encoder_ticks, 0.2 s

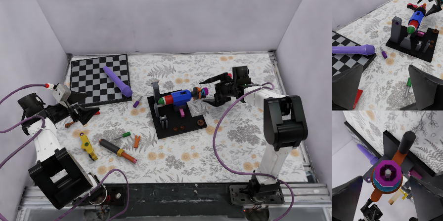R joints 7 107 64 -5 -31 83, 434 -136 103, 51 57 -65, -68 -20 -71, 77. L joints 37 73 51 -30 83 51, 299 323 235, 65 -75 -9, -76 -66 1, 79. Camera -181 24 963, 51 2 -86, 0 -100 -2
2123,3269,2780,1986,1699,2987,77,2465,2879,2632,1704,2996,2626,79

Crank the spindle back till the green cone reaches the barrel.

2102,3292,2821,1929,1698,2972,66,2465,2879,2632,1704,2996,2626,79
